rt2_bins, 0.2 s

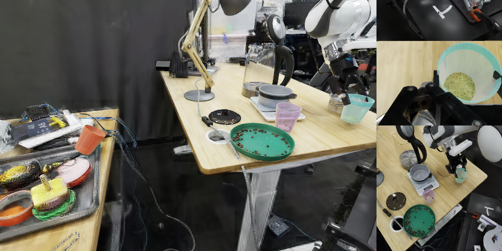R 293 -317 83, -59 35 -73, 50 87 1, 72. Camera 206 525 350, 65 -59 -49, -67 -74 -1

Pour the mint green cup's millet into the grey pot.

0 143 130 147 117 112 101 83
